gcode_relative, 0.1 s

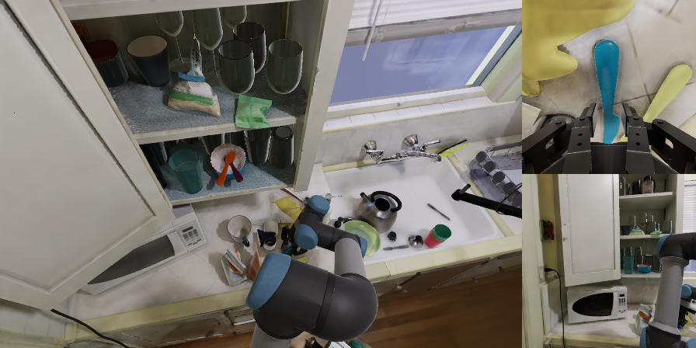R 323 -385 23, 11 40 -91, -96 28 1, 29. Camera 146 -5 1152, 36 -44 -82, -77 -64 0

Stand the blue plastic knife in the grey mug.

G91 G1 X-0.1 Y0.0 Z-0.3 A0.0 B0.0 C0.0 S28.2
